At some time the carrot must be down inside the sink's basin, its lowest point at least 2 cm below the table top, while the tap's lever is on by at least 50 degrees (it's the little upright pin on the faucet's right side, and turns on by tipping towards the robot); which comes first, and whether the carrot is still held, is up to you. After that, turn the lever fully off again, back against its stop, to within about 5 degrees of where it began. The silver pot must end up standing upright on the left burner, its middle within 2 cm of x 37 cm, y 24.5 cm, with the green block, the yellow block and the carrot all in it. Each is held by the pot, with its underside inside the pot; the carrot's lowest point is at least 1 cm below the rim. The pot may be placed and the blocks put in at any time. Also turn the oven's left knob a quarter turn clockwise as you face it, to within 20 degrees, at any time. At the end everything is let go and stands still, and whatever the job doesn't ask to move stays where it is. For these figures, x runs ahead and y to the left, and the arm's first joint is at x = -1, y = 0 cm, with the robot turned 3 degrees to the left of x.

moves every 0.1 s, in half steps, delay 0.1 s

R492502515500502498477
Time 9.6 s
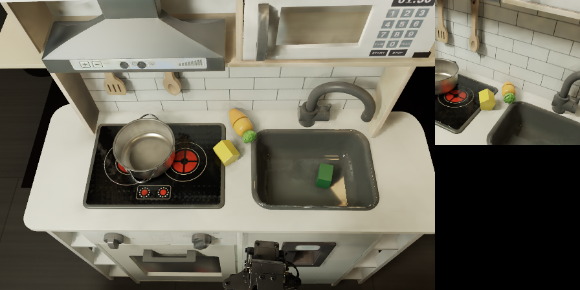C560 R503651277501600503400501498051

R485502532504504499477
R467508560506504499487
R456516581506508497500
R442518601505508497500
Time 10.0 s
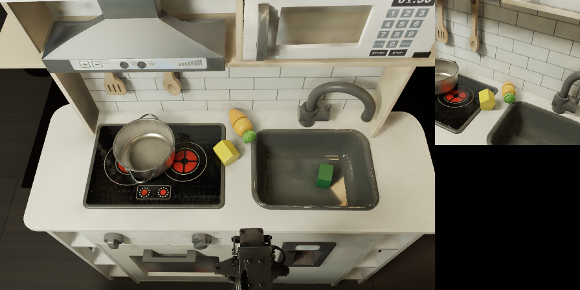C560 R498653284501600505400500504028

R434522614505510497500
R429526619505510497500
R427528619505512497500
R429528619507512495500
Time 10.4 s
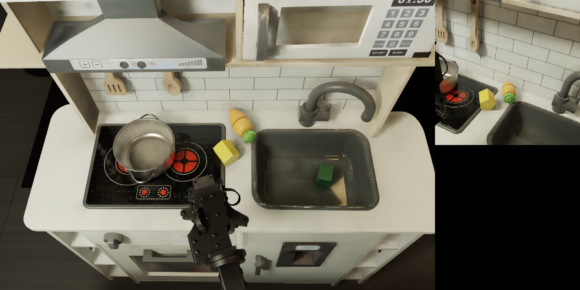C560 R485657305502600508401501514028

R429530621507512495500
R434528608505512497500
R444528595505510497500
R462522569503508496500
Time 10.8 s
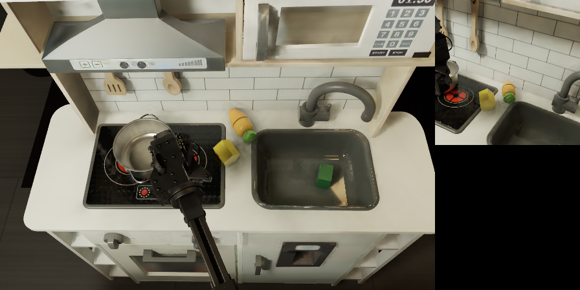C560 R472661327504599511403502524028

R476516545501504496500
R489508523
R496502512
R501498506
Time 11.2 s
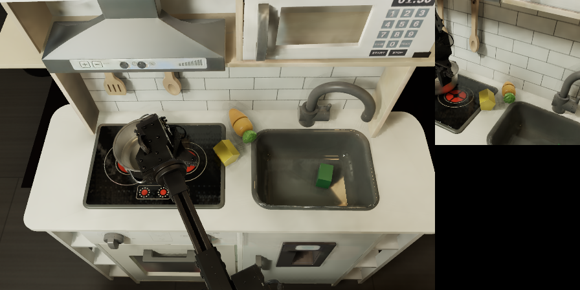C560 R467663334505599511404502527028

R503498508
R501498506
R503498508
R501500504
hold
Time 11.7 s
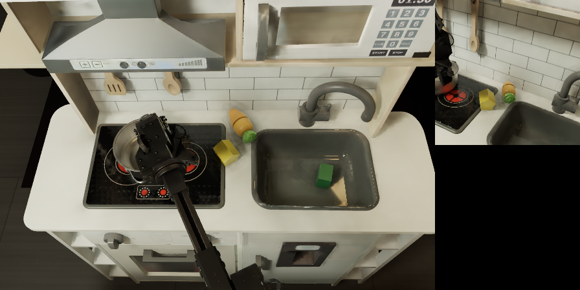C560 R467663335506599512404503527028

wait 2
R494504513
R488506525
R482518540502500500500
R477528549504500501500
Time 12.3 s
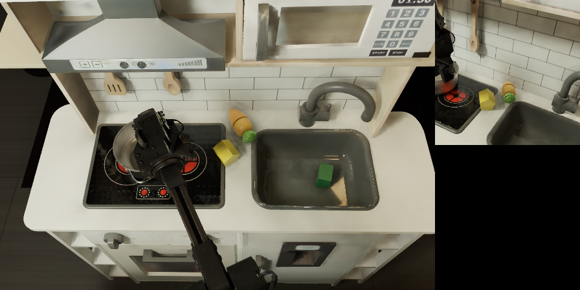C560 R466664339506599513404502527028

R491544535500502500500
R509558519498504500500
R513548510
R509540505
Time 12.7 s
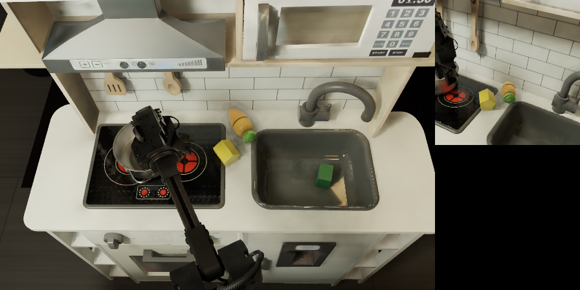C560 R463671344506599515404502527028

R510522503
R508510501
R508504501498502500472
R508502503500500500472
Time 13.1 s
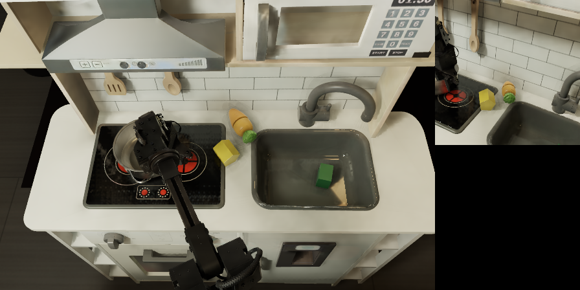C560 R463675344506599514404502527022

R506502501500500500486
R506506499498502500492
R506504501498502500492
R506502501498500500492
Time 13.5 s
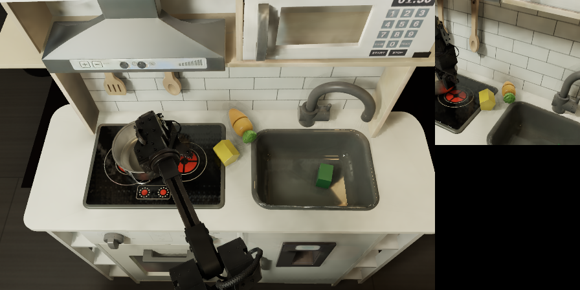C560 R464675345506599514404502528009

R494492497498498500492
R484478496
R484472496
R484472498
R488482496
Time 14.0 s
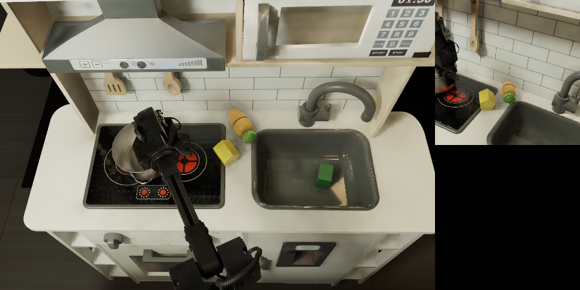C560 R464672345507599513404503529008

R490490497
R492490499
R490490499
R490490499
R492490499
R492494499
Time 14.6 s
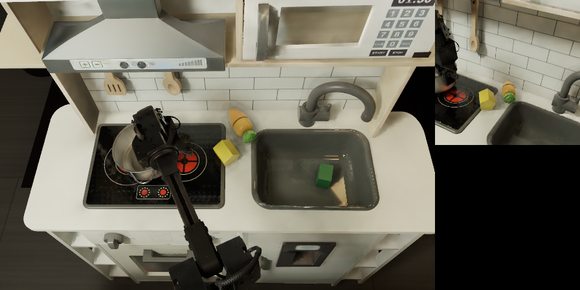C560 R464672345507599512405503530007

R494494499
R496494499
hold
hold
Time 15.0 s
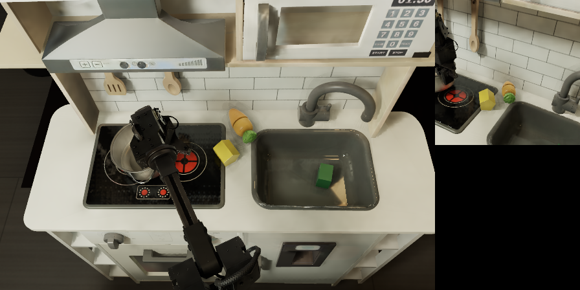C560 R463671345507599513404503529007

hold
R482500496
R465500491
R457510488
R459524488
R477528495
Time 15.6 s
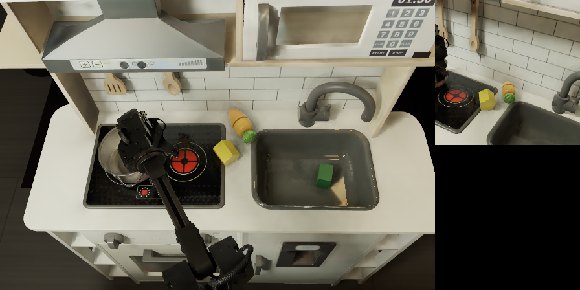C560 R457671343506599513404502528007

R492530499
R500522500
R504518499
R505516497
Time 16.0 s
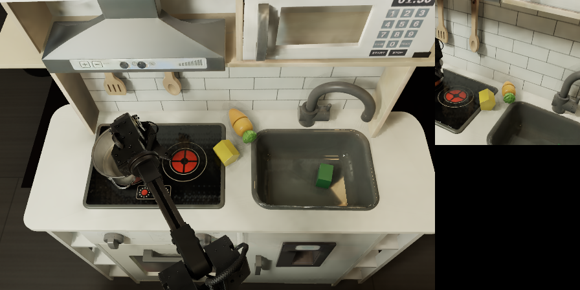C560 R454672343505599515404500528007

R505516497
R505516497
R505518497
R505514497
R503512496
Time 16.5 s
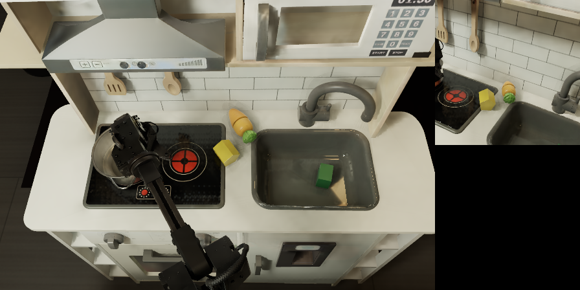C560 R454672343504599516404500528007

R502510500
R502510500498498498514
R502510500498498498514
R500506500500500500510
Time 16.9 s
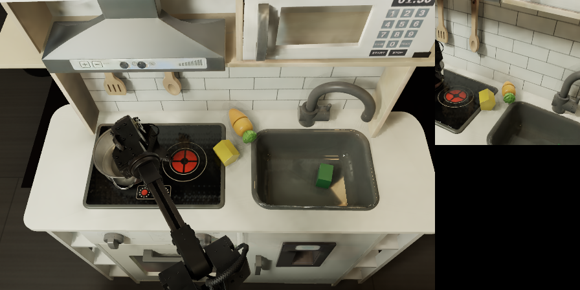C560 R455675342506599513404502528014

R498488502
R498488502
R498490502
R500490502
R500464498
R503438494504498503500
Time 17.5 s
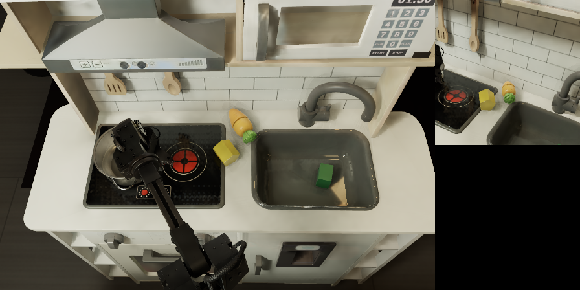C560 R455676342507599512404504528020

R511426495504502503500
R518428499504506501500
R542458502503522496531
R560486504505538495531
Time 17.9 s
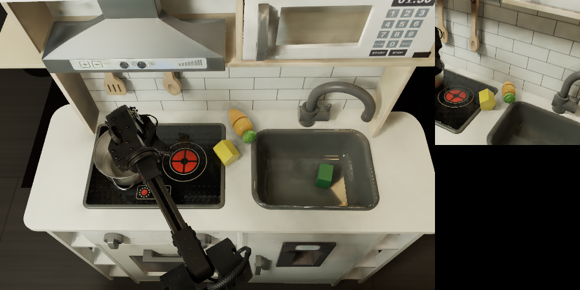C560 R456664341507599514405502531026

R581500513509554495519
R598506520511566493500
R600508520511564493500
R592510519511558493500
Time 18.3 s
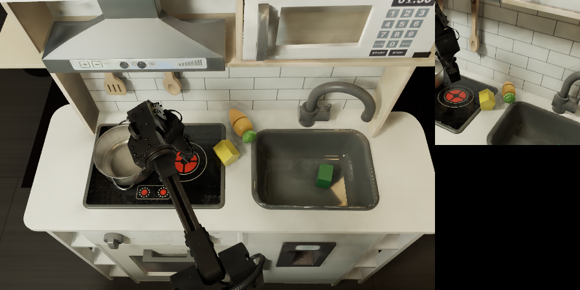C560 R470664345518597516423504564050

R569512514507542495500
R549512509503528496500
R525510506500514498500
R512506504
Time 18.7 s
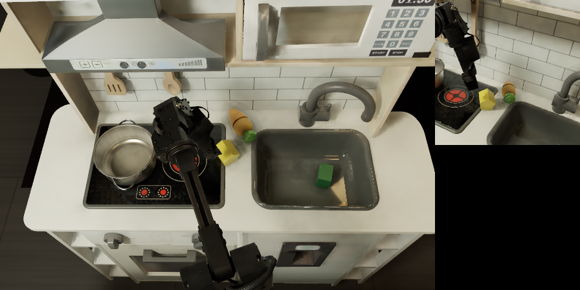C560 R482666348525596515442502582050

R508504501
R506504501
R508504503
R506504501
R504502501
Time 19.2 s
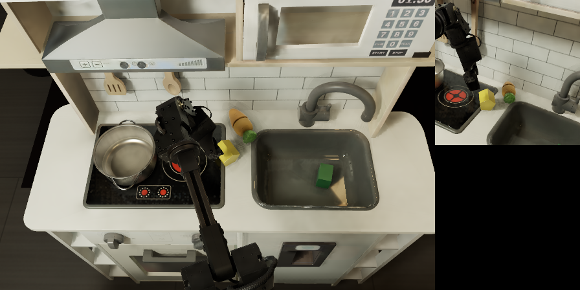C560 R483666348525596515443502582050

hold
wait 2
R512502500
R524502499502498500500
R534514503
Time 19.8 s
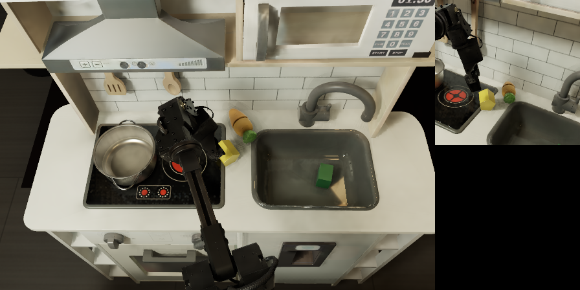C560 R484667349525596514444502583050

R540520506
R531530506
R519538507500502500500
R512534504
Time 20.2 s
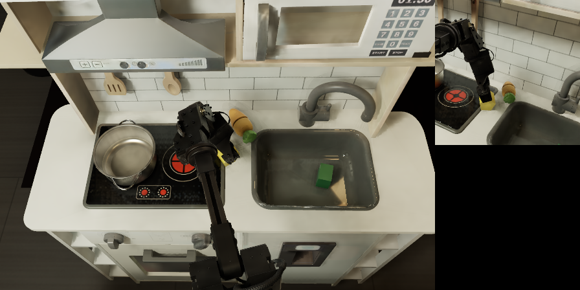C560 R490673350525596515445501583050

R508528503
R506520503
R502508500
R500502500498500500470
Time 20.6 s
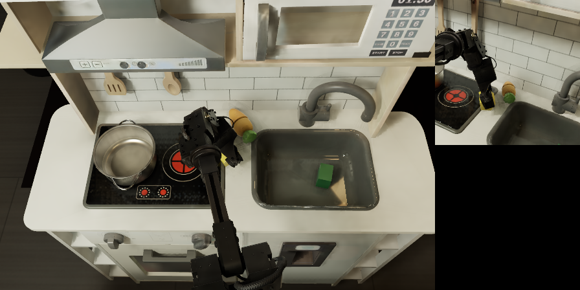C560 R492677351525596515444501583050

R500502500498500500470
R500502500498500500480
R500502500500500500480
R500502500500500500480
R498482498
R497464495497498504490
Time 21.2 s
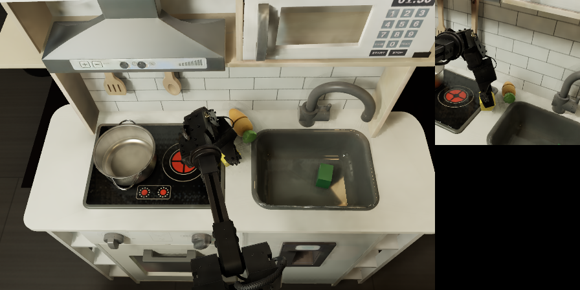C560 R492677351525596515444502583041

R489444488499496504490
R482430483503494505490
R484438482505496505490
R490448484505498505490
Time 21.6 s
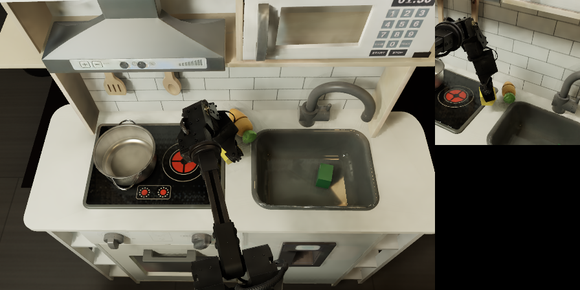C560 R493670349527596512445504583041

R489468490
R486480496503496505490
R488486496503496505490
R488486496
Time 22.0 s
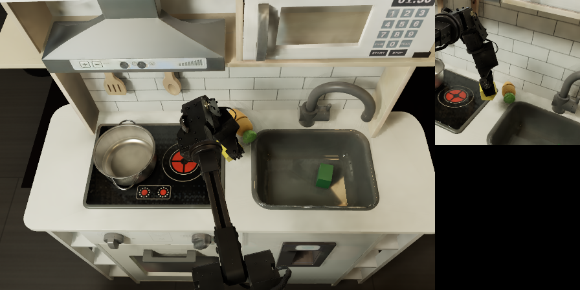C560 R493666348527595513445504584040

R488486496
R488486496
R490490497
R492494497
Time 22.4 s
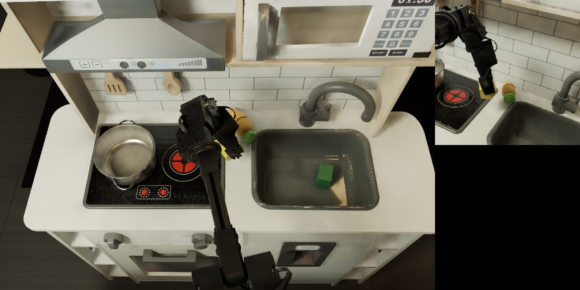C560 R493665348526595514444503583040

R496498499
R496498499
hold
hold
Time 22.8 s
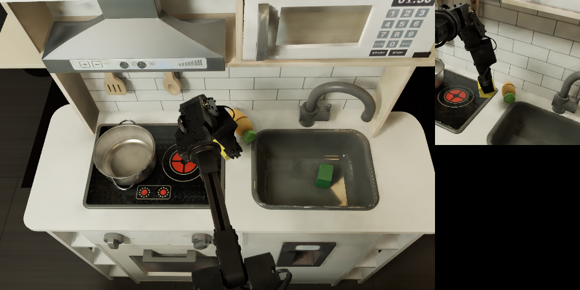C560 R492664348526596515444502583040

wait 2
R490500503502500498490
R477500505
R443494506506494499490
R418490509508488499490
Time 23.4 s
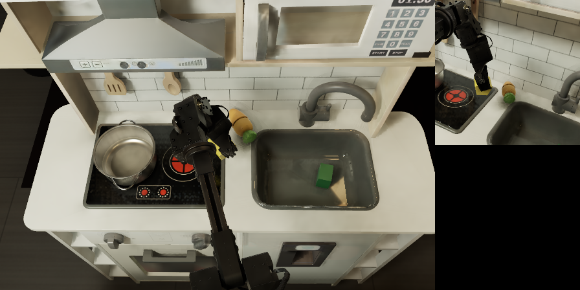C560 R488663348524595517442500581040

R388486509510484497490
R373488513512482498490
R371492512512480498490
R377492513513482496490
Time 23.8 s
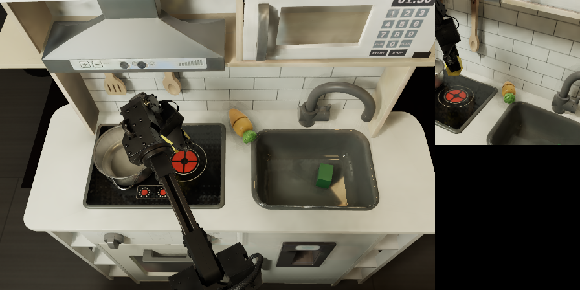C560 R465657349517595528433490574040

R407506513509488493490
R429522514505492491490
R459552517495496491490
R477576517489500492490
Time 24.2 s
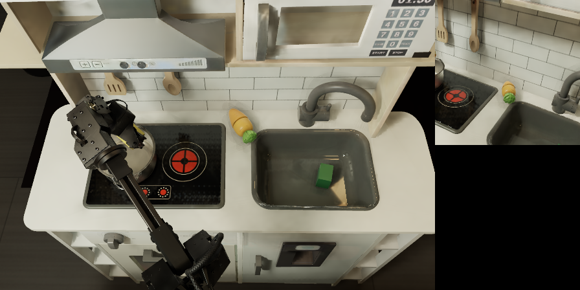C560 R446657349514593533426487566040

R501576520487504490490
R517562521489508492490
R518556515489504492490
R511550510489500494490
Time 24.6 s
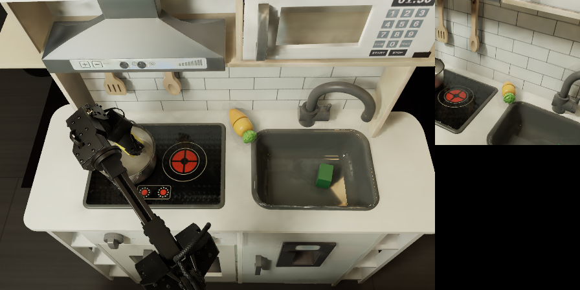C560 R445667351518595527425496567040

R509548507489502494490
R507548505489504494490
R507536505492502497490
R507524505
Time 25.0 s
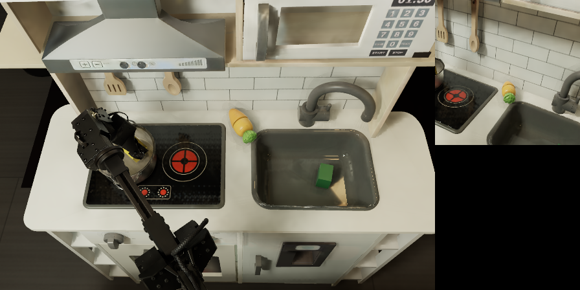C560 R445673352520595522426500567040

R507514505
R507514507
R507514507
R507514505
R505512505
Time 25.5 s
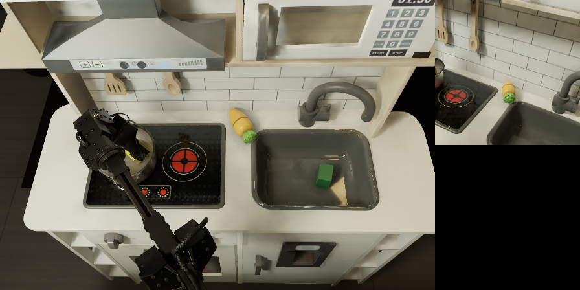C560 R445675352521596521426501567040

R502508502
R500504500
hold
hold
R500502502500500500514
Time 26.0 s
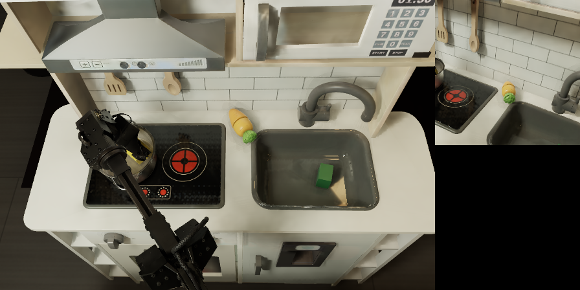C560 R446676352521596520426502568040

R500502500500500500508
R500502500500500500505
hold
hold
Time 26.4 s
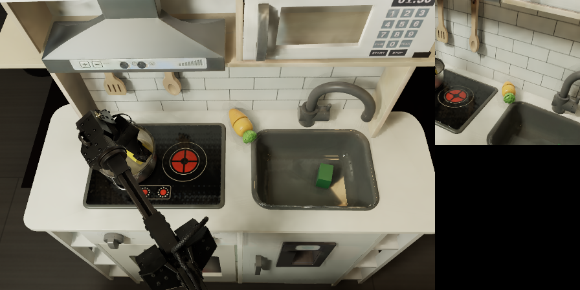C560 R446676352521596520426502568048

hold
R504474499502502498500
R509450495
R499432490510498501500
R492422487516494502500
R521430493520494501471
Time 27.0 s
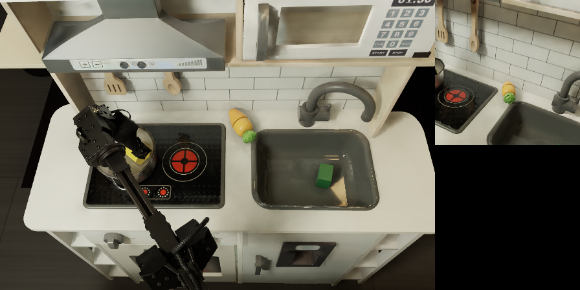C560 R446670352521596521427501568047

R556448504525494497471
R590462506527488492483
R618468506526482485500
R640468507529482484500
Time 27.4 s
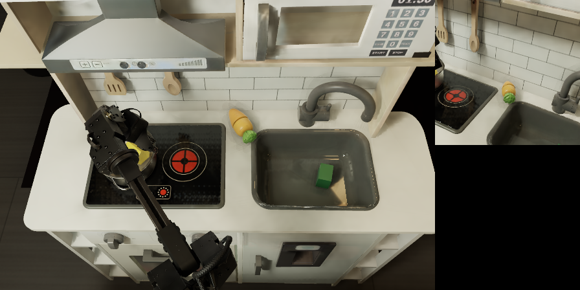C560 R455665350518592534420493560019

R647468506532480484500
R647472502532478484500
R647472500530478484500
R643472502529480484500
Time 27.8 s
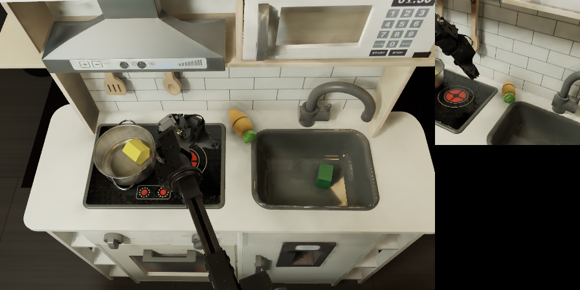C560 R481664351516583553410490542019

R643476502529484484500
R619482498524488489500
R602484496519490493500
R583486497517492494500
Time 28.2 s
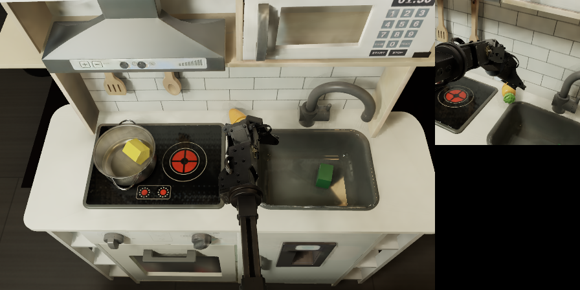C560 R506662352514571569404494526019

R575486496515494494500
R563494499511496493500
R557496500509496495500
R552494501509494493500
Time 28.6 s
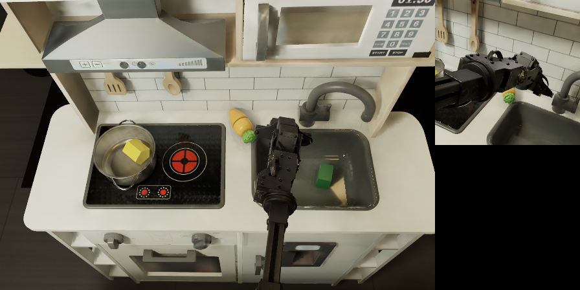C560 R518661352511565576402496518019

R552490503511496493500
R552494501508494497500
R550500501506492497500
R556500502508494497500
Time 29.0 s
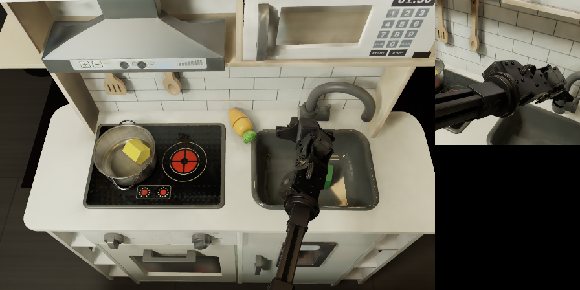C560 R528661352508558581401498511019

R558502504509492495500
R562510521507492495500
R562516535508492497500
R536524543504494499500
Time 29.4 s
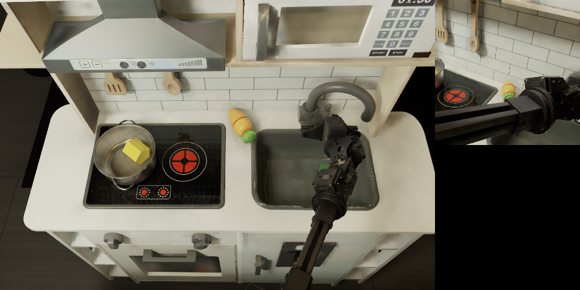C560 R539661355504552585400501504019

R510524542
R494510527
R494504511
R493498507
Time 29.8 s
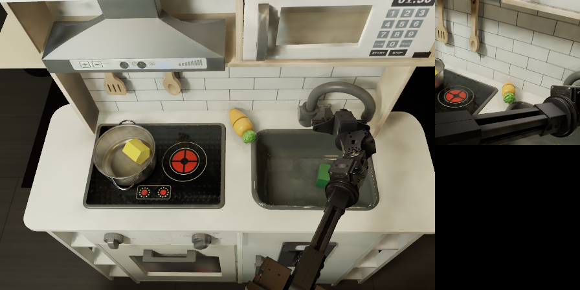C560 R543665360504552585400501504019

R493496505
R493496505
R495494507
R495496505
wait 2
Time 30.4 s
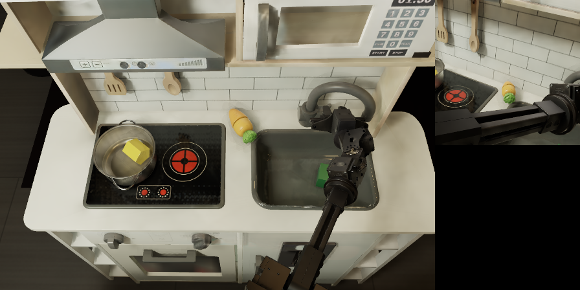C560 R543664361503552586400501503019

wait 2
R501506510
R499512522500502502500
R499524534
R499528538498498500500
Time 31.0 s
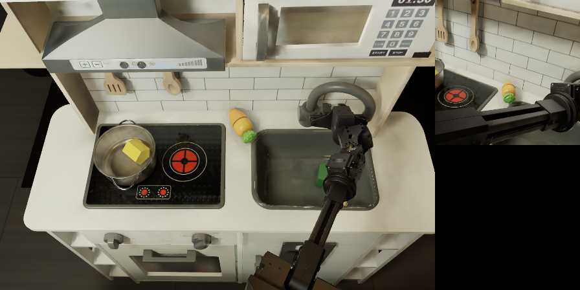C560 R543665364504551586400502504019

R497528534
R500522530
R502514516
R499510506
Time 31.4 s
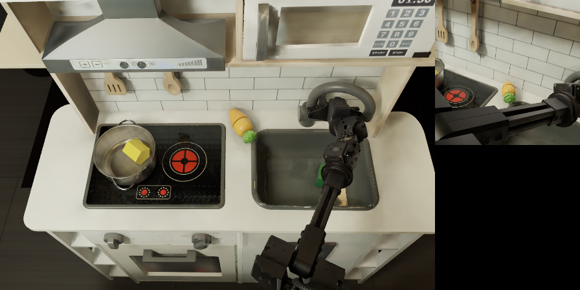C560 R543669370503551586400501503019

R500502500498500498495
R500502498498500498495
R500502498498498498495
R502502498499498496495
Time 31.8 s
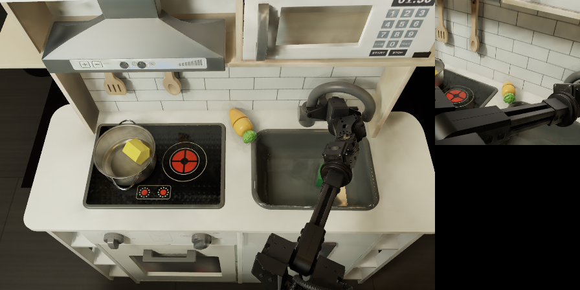C560 R543670371503551586400500503014

R500502498498500498495
R500500498498500500495
R498500500500498500495
R500500500500498498495
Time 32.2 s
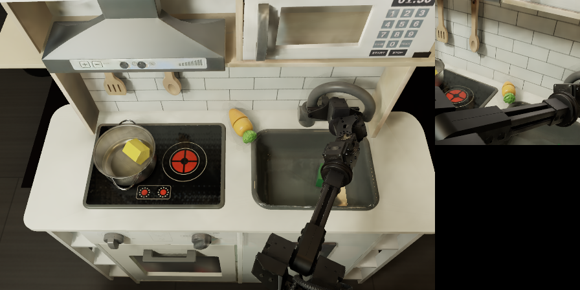C560 R543670370504552585400501504008

R500500500500500500495
R509502481500504502509
R515504462502506502500
R512516455
R506524460
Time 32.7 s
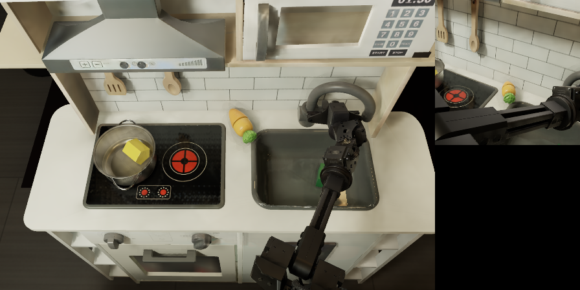C560 R543671368505552585400503503009

R506534473499504504500
R505542480497504506500
R506526489499502506500
R505516493499504506500
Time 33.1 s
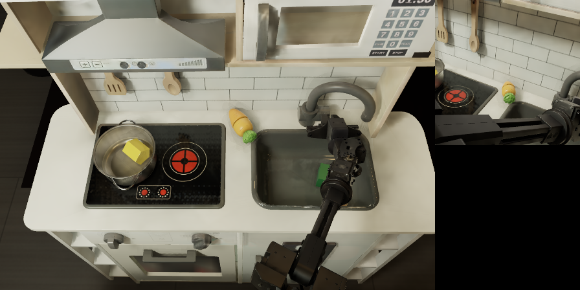C560 R543676363504551586400504503008

R507512495499504504500
R507510495
R505512495499504506500
R505510495499504504500
